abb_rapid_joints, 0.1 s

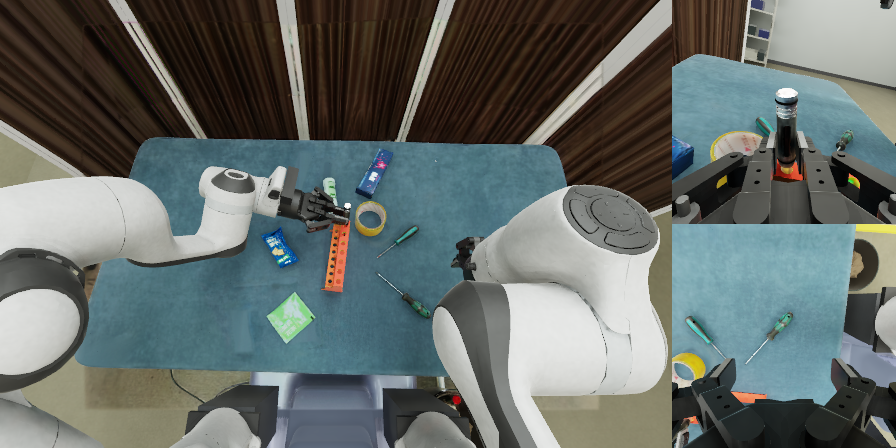R joints 1 -39 1 -154 0 112 45, 323 -242 293, -4 -1 -100, -100 -2 4, 85. L joints 29 39 -37 -117 -63 119 83, 524 -22 139, -14 -95 -27, -97 7 24, 16. Camera 242 -18 848, 34 1 -94, 2 -100 0
T_ROB_R: MoveAbsJ [0.9,-39.5,1.0,-154.5,-0.2,112.5,45.3], vmax, fine, tool0;
T_ROB_R: g_MoveTo 84.9;
T_ROB_L: MoveAbsJ [29.2,39.2,-37.5,-117.2,-62.6,118.8,83.0], vmax, fine, tool0;
T_ROB_L: g_MoveTo 16.2;

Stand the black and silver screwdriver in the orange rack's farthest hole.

T_ROB_L: MoveAbsJ [30.2,38.5,-38.5,-119.3,-65.9,121.0,91.2], vmax, fine, tool0;
T_ROB_L: g_MoveTo 0.1;
